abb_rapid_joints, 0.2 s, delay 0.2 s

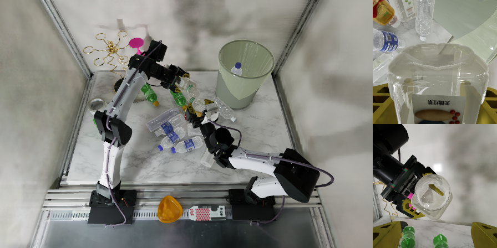R joints 54 76 30 60 33 -3, 307 -62 306, 93 31 21, 33 -94 -9, 62. L joints -25 128 141 -69 37 -75, 431 -11 280, 15 -74 -65, 55 -49 68, 45. Camera -166 -6 965, 50 -1 -87, -1 -100 1
T_ROB_R: MoveAbsJ [53.6,75.7,30.2,60.3,32.5,-3.3], vmax, fine, tool0;
T_ROB_R: g_MoveTo 62.1;
T_ROB_L: MoveAbsJ [-24.5,127.6,140.9,-68.6,36.9,-74.6], vmax, fine, tool0;
T_ROB_L: g_MoveTo 44.8;

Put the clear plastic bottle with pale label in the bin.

T_ROB_R: MoveAbsJ [50.8,78.5,36.8,57.2,28.7,-1.9], vmax, fine, tool0;
T_ROB_R: g_MoveTo 62.3;
T_ROB_L: g_MoveTo 33.2;
